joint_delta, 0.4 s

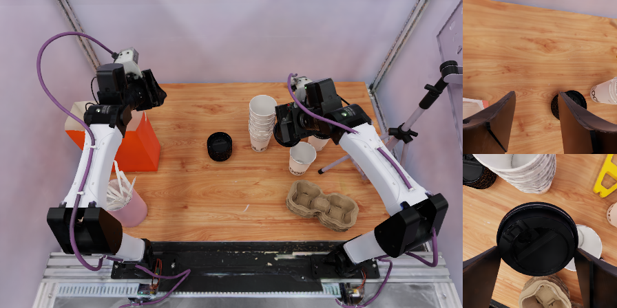R joints 23 85 86 -49 -5 4, 344 -143 241, 59 34 -73, 39 -91 -11, 77. L joints 0 83 86 -29 12 -14, 429 259 311, 87 -21 -44, -8 -95 30, 45. Camera -166 22 945, 52 2 -85, 0 -100 -2

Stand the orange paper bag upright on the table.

R458588565326521446498 L510457512419401626501
